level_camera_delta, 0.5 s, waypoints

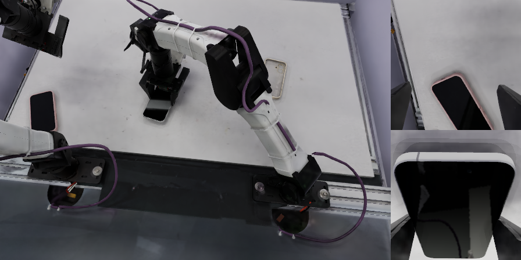R -101 679 416, 1 100 -3, 94 -2 -34, 72. L -415 535 491, -11 85 52, 94 26 -22, 83. Camera 699, 0 91 41, 100 0 0

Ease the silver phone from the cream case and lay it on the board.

R501505505502501499466 L431568423474437470512
